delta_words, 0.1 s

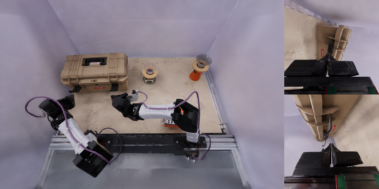R -181 698 368, -40 39 83, 25 92 -31, 0. L -434 671 356, -36 49 79, -18 -87 46, 0. Camera 854, 0 88 48, 100 -1 0

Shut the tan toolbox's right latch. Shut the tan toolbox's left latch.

R right 1 up 2 away 3 tipaway 2 cw 2 L right 1 down 15 near 4 tipnear 2 tipright 1
